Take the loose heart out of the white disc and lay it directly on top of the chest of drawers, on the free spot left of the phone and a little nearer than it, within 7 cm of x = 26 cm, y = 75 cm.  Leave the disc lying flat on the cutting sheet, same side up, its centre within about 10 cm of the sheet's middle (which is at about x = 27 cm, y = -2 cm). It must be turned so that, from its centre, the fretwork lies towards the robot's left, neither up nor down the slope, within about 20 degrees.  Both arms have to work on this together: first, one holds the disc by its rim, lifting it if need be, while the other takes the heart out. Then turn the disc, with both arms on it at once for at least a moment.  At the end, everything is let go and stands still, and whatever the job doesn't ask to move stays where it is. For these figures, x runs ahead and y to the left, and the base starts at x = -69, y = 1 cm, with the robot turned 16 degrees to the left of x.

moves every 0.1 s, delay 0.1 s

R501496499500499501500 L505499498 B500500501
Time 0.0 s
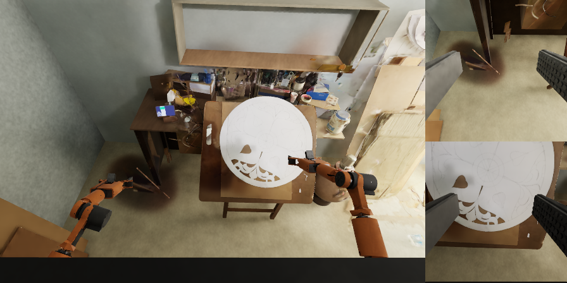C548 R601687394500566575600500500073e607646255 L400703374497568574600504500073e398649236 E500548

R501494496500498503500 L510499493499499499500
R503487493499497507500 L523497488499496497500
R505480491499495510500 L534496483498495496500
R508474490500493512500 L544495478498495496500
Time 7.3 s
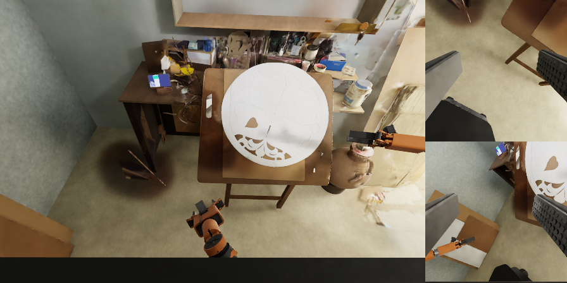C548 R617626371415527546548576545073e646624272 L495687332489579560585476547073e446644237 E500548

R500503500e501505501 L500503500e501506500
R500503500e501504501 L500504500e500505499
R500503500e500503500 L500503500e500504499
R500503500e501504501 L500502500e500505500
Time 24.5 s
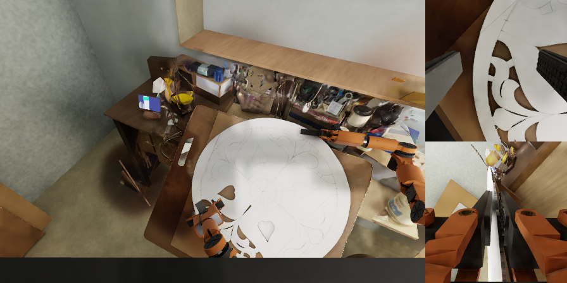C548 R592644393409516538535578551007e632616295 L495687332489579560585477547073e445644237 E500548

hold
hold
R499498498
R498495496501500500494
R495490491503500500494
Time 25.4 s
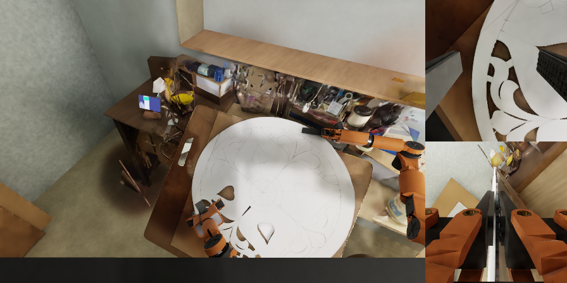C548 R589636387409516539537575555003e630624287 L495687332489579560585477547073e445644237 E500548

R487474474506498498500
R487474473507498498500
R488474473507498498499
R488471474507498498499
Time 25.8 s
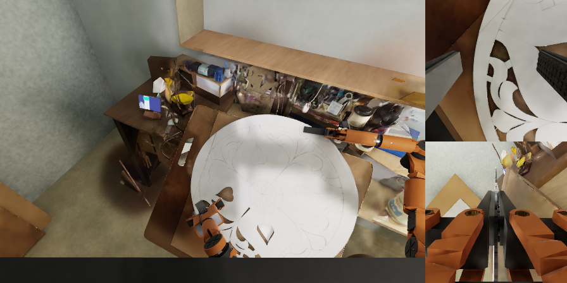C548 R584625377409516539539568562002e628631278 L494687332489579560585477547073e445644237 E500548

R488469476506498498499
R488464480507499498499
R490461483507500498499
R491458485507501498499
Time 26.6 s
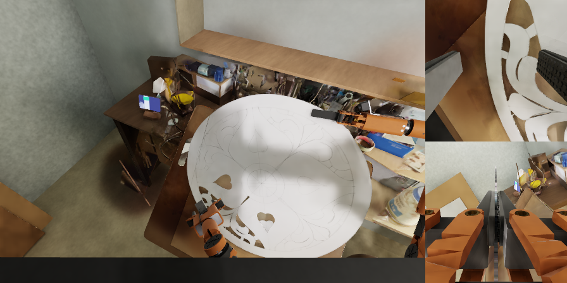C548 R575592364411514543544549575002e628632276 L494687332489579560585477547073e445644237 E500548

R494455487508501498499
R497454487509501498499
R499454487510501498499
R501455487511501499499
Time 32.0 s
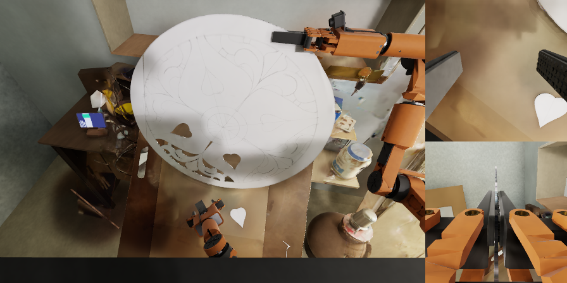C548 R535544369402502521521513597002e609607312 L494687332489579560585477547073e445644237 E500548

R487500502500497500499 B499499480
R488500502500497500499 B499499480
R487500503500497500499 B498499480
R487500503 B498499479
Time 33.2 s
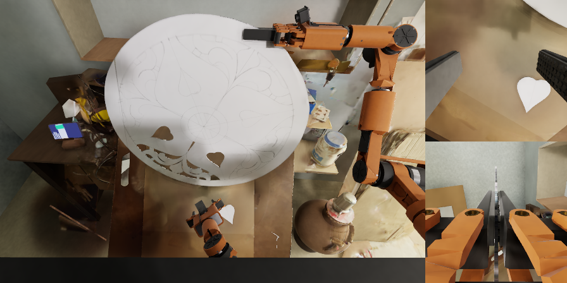C548 R519544373400502509509513599002e599602317 L494687332489579560585477547073e445644237 E500548

R488500501 B498499480
R487500501500498501499 B498499480
R487500501500497500499 B499499479
R488500501500497500499 B499499479
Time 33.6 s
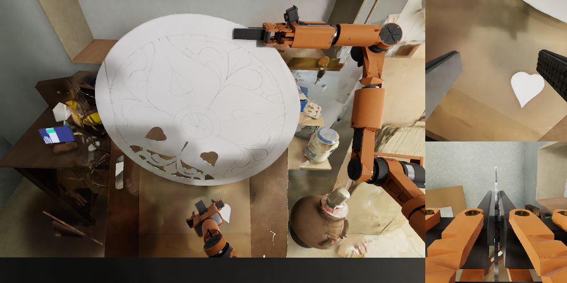C548 R514544373400501506506514599002e595600318 L494687332489579560585477547073e445644237 E500548

R487499500500497500499 B499499479
R487500500500497500499 B499499480
R488500500500497500499 B499499480
R488500500 B499499480
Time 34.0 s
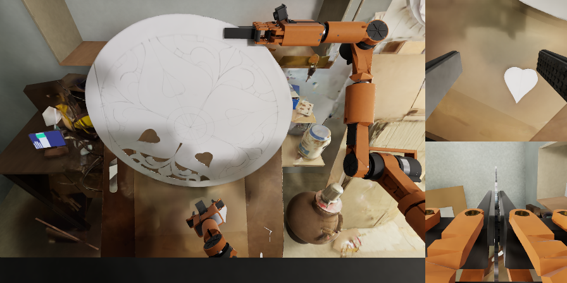C548 R509544374400501501501514599002e592598320 L494687332489579560585477547073e445644237 E500548

R487500500500498500499 B499499480
R487500500500497500499 B499499480
R487500500500497500499 B498499480
R488500500500497500499 B498499480
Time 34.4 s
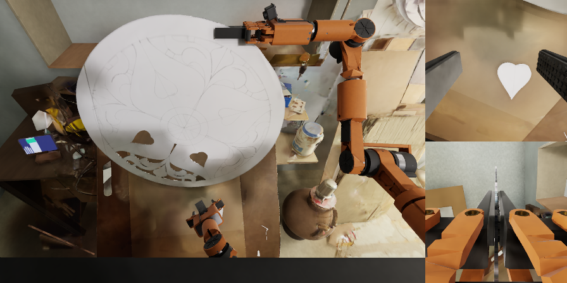C548 R503544374400502498498514599002e588596321 L494687332489579560585477547073e445644237 E500548

R487499499501497500499 B498499480
R487500499500497500499 B499499479
R487500499500497500499 B499499479
R492500499 B499499485
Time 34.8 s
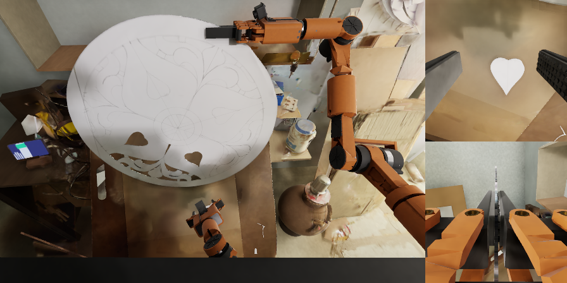C548 R498544374400502494494513599002e581593321 L494687332489579560585477547073e445644237 E500548

R497499499 B499499491
Re504502500
Re508503501
Re509503501
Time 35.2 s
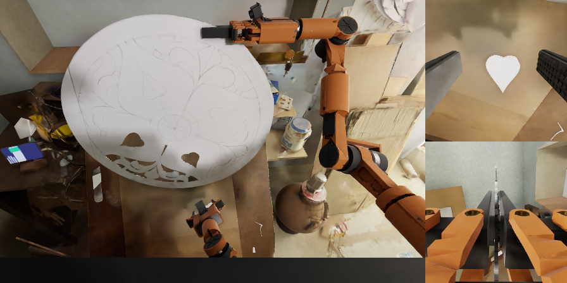C548 R496544374400501493493514599002e575591321 L494687332489579560585477547073e445644237 E500548

Re509503501
Re509503501
L502504501501497497500
L504509502501494495500
L506515503501490493500
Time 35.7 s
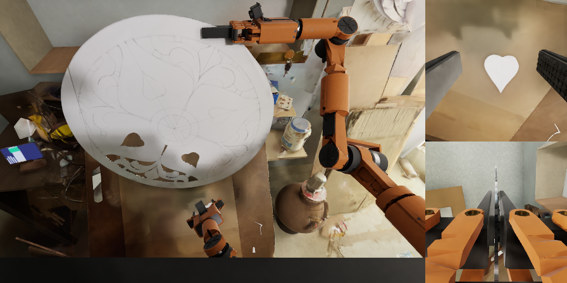C548 R496544374400501493493514599002e575591321 L495687332489579560583474550073e445644237 E500548

L507519503502487491500
L507519504502487490500
L507519504502488490500
L508519504502488490500
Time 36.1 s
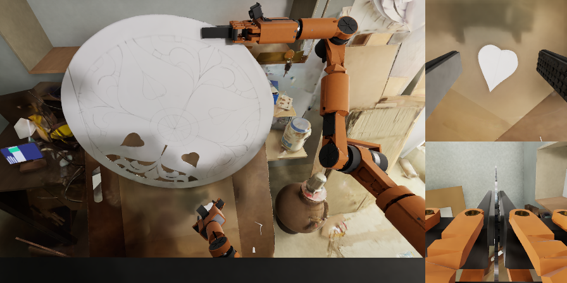C548 R496544374400501493493514599002e575591321 L498695334489579560567461563073e445644239 E500548

L507519504502488491500
L504517506501492494500
L503515507501495496500
L501511507501497498500
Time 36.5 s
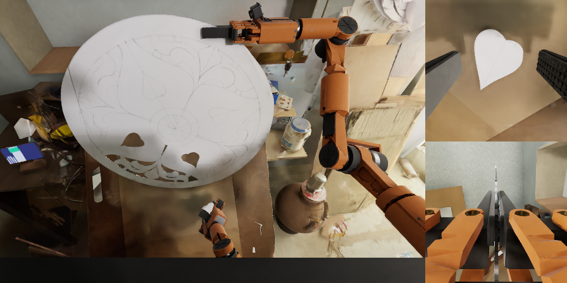C548 R496544374400501493493514599002e575591321 L500703336489579561552452571073e445644242 E500548

L499508505
L500504503
hold
hold
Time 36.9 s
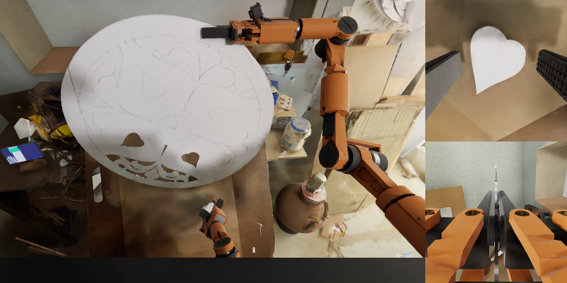C548 R496544374400501493493514599002e575591321 L500705338489579561550452572073e445643244 E500548

hold
L500502501
L500504502
L500502502
L500502501
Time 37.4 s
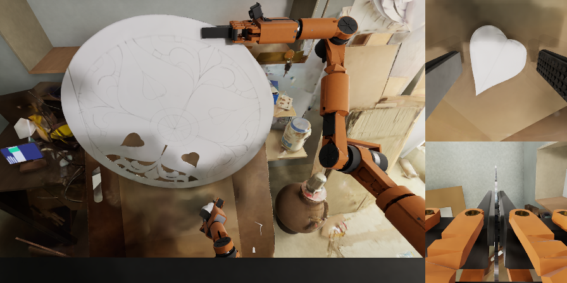C548 R496544374400501493493514599002e575591321 L500706338489579561550452572073e445643244 E500548

L500504502
L500503502
L500502502
L501503502e496501507
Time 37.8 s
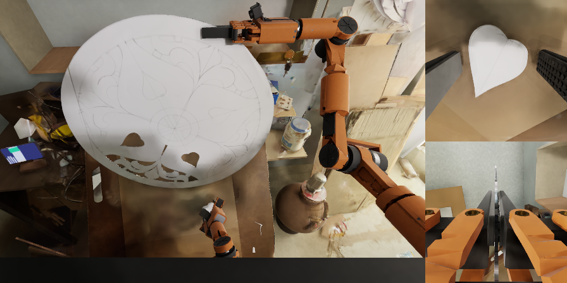C548 R496544374400501493493514599002e575591321 L500707339489579561550452572073e445643245 E500548

L501503501e496502506
hold
hold
hold
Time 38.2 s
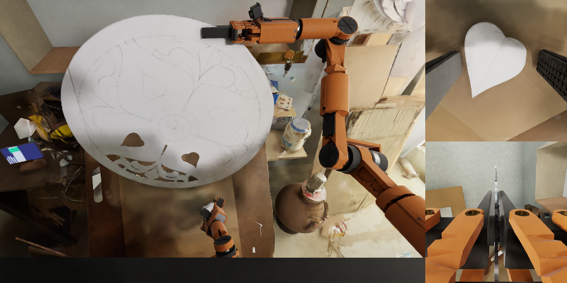C548 R496544374400501493493514599002e575591321 L501707340489579561550451572073e444643247 E500548

hold
L498501500
L496502499
L497502499
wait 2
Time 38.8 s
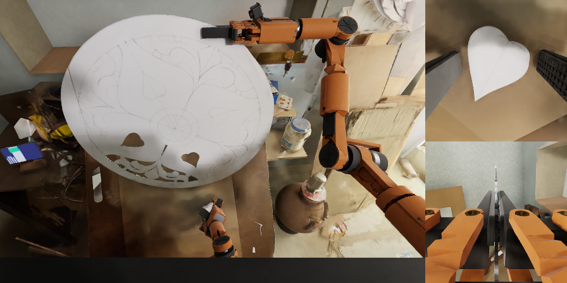C548 R496544374400501493493514599002e575591321 L500708340489578561550451572073e443644246 E500548

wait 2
L500500500500500499495
L500500500500500499495
L500501500500500500493
L500501500500500500493
L500500500500500500494
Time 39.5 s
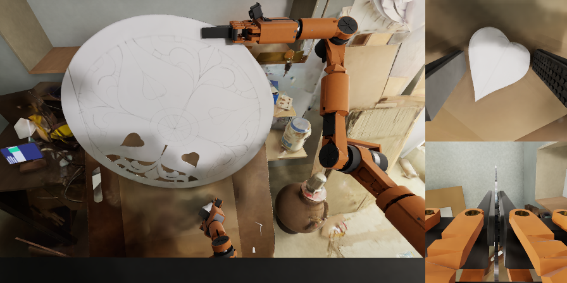C548 R496544374400501493493514599002e575591321 L500708339489579561550451572066e443644246 E500548

hold
hold
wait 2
L501500500500500500495
L500500500500500500495
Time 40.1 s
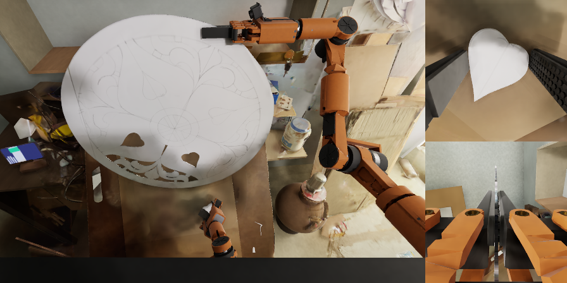C548 R496544374400501493493514599002e575591321 L499708339489579561550451572062e443644246 E500548

L500501500500500500495
L501500500500500499493
L501500500500500499495
L501500501500500500495
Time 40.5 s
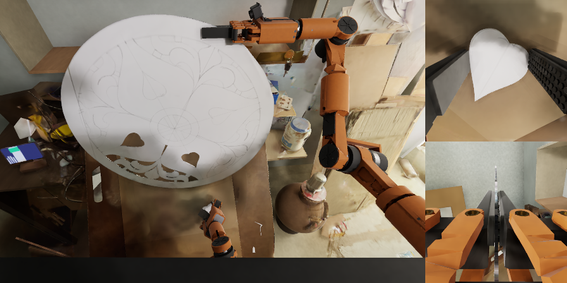C548 R496544374400501493493514599002e575591321 L499708339489579561550452572059e443644246 E500548

L501500501500500500507
hold
hold
hold
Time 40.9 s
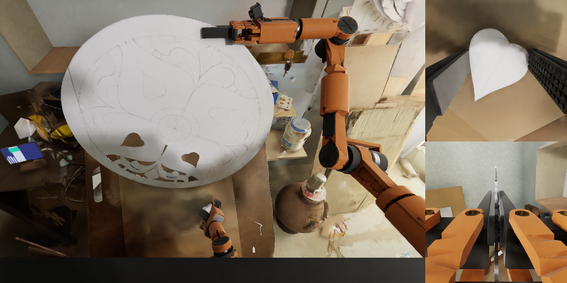C548 R496544374400501493493514599002e575591321 L499708339489579560550452572059e442644246 E500548

L501500500497503494500
L501499499493507488500
L501498498491508487500
L500499498491509487500
L499499499492509487500
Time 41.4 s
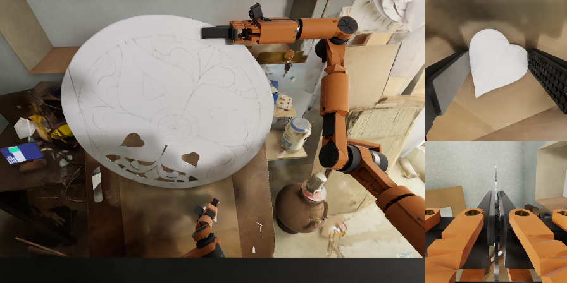C548 R496544374400501493493514599002e575591321 L500708338508585552550451572059e434647246 E500548

L498500499491508488500
L500499499491508488500e468503520
L500498500492508487500e464502523
L498498500492509488500
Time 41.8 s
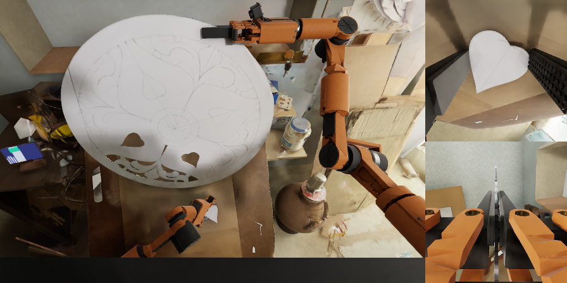C548 R496544374400501493493514599002e575591321 L501707337531587538549451572059e422649251 E500548

L499498499491509488500
L499499499491508488500
L499499499491508487500
L499497499495505493500
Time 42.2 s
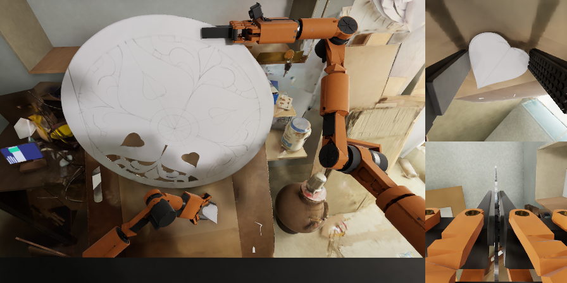C548 R496544374400501493493514599002e575591321 L501706337552583521550451572059e410648259 E500548

L498496499
L500494495
L501493493
L501491492
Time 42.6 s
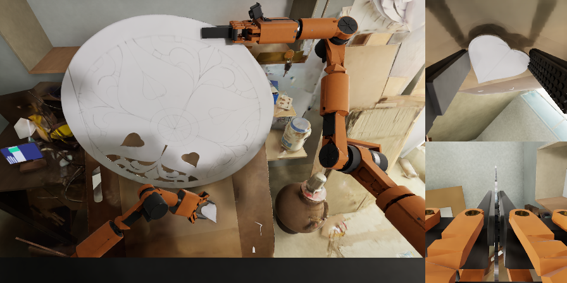C548 R496544374400501493493514599002e575591321 L500704336555582518550451572059e406647262 E500548

L501490492
L501493494
L500498498
L500500499
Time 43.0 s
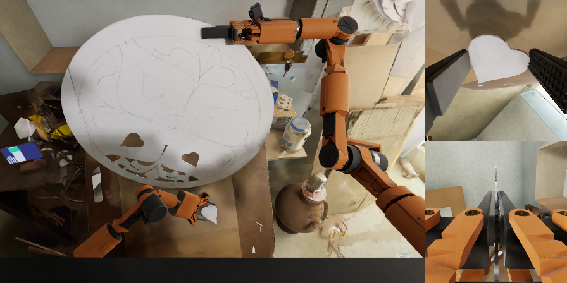C548 R496544374400501493493514599002e575591321 L500700334555582518550451572059e406648260 E500548

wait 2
L498498499
L495496498500499502500
L491490497500498505500
L488485495500498506500
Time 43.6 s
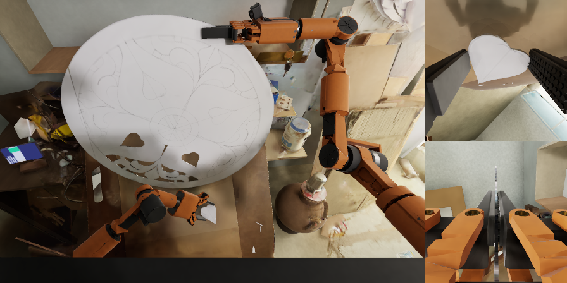C548 R496544374400501493493514599002e575591321 L499699333552583519550452572059e406648260 E500548

L483478494500497508500
L478475493499496510500
L476470492500496512500
L474467491500495513500
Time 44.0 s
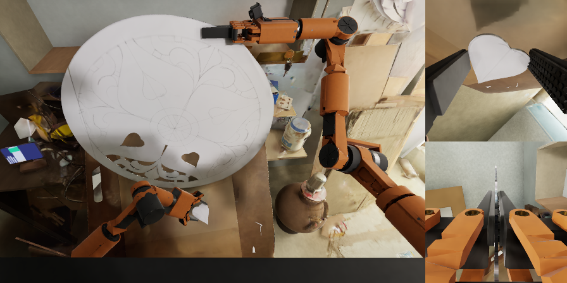C548 R496544374400501493493514599002e575591321 L491689329540590520551460576059e409647262 E500548

L473466492500495512500
L473466491500495513500
L471468491500496513500e526494514
L471467492500496513500e527493513
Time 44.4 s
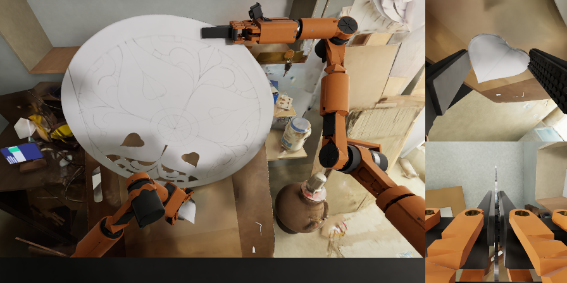C548 R496544374400501493493514599002e575591321 L479675325520596522552471580059e417645268 E500548

L468473494501497512500
L466475496503499512500
L463478496504499511500e551484449
L461477495504499511500e558476436
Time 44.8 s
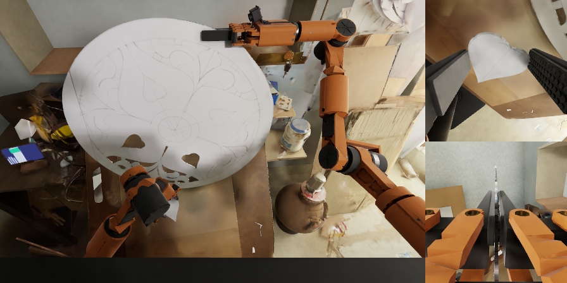C548 R496546374400501492492513599002e575592320 L465666324501597526556478580059e429643266 E500548

L457482493502496511500
R500503500 L457484496502496511500e507477473
R500506500 L457488500502498511500
R500508499 L457491502501499511500
